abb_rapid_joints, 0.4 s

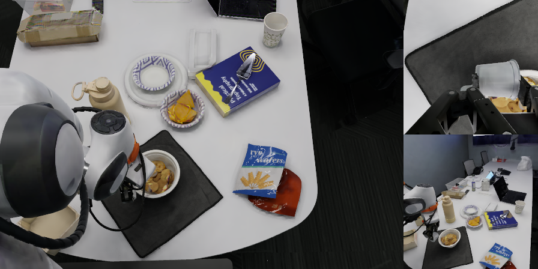R joints 10 11 -8 -162 24 167 56, 324 -9 123, -9 7 -99, 98 20 -8, 46. Camera 12 -212 1087, 45 -1 -90, -2 -100 0
MoveAbsJ [9.8,10.7,-8.2,-162.3,23.8,167.2,56.1], vmax, fine, tool0;
g_MoveTo 45.5;

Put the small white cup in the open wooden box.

MoveAbsJ [24.3,7.4,-12.9,-164.2,9.9,164.8,82.1], vmax, fine, tool0;
g_MoveTo 5.4;
